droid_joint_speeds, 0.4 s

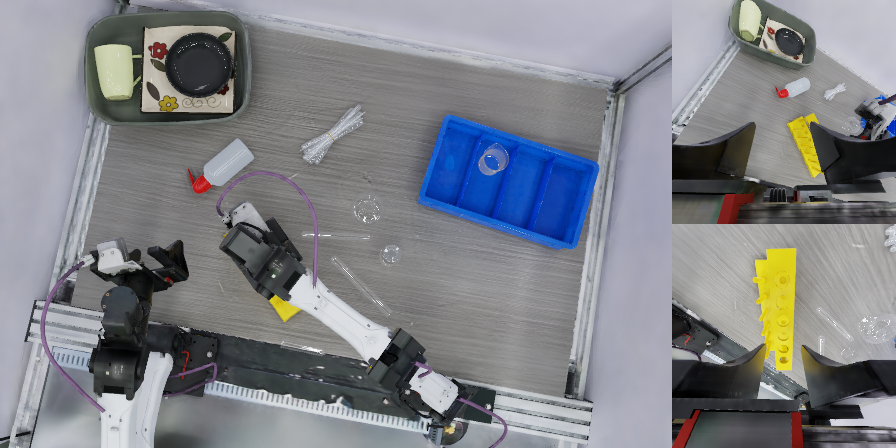R joints 63 126 125 -69 7 17, 215 114 144, 24 25 -94, 72 -70 0, 56. L joints 5 25 45 -46 -6 -24, 194 323 237, 88 17 -43, 34 -88 33, 86. Camera 147 -22 1526, 12 1 -99, 18 -98 1

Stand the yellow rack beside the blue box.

[0.00, 0.00, -0.20, 0.27, 0.01, 0.02, 0.35, 0.00, 0.00, 0.00, 0.00, 0.00, 0.00, 0.00]
